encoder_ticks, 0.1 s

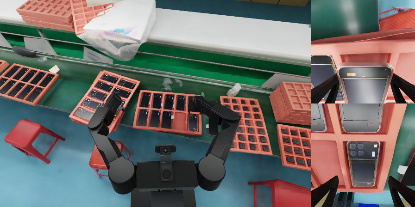R joints -76 34 100 -66 -104 -39 69, 529 -277 103, -9 1 -100, -15 -99 0, 81. L joints 72 -32 -77 49 -63 -79 44, 565 369 122, 3 7 -100, -91 42 0, 76. Camera -149 40 1312, 54 0 -84, -3 -100 -2
1180,2438,3186,1298,868,1609,2830,81,2866,1689,1171,2603,1326,1154,2553,76

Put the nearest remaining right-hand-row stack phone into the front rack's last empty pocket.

1180,2438,3186,1298,868,1609,2830,81,2871,1680,1173,2610,1326,1155,2552,36
